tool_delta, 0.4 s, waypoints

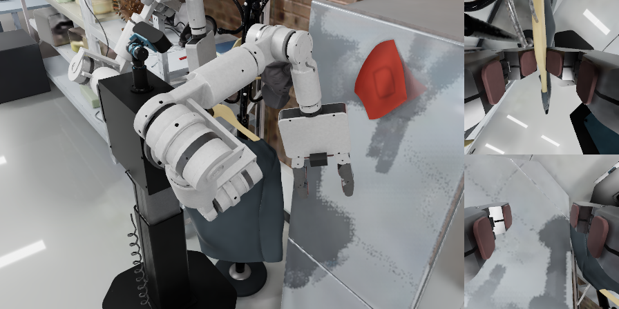R 253 706 859, 26 95 16, -95 23 22, 101. L -77 716 1311, 10 99 0, -34 3 -94, 16. Camera 1793, 0 56 83, 100 0 0

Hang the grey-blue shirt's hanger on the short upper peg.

L489475343513507546499
